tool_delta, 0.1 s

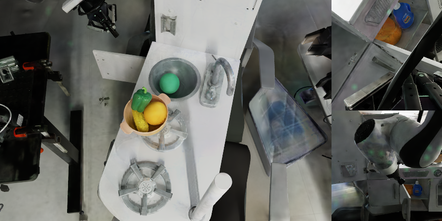R -180 804 725, 58 65 -49, -81 48 -33, 0. Camera 1038, 0 89 46, 100 0 0

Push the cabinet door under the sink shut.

R464508531489501524500
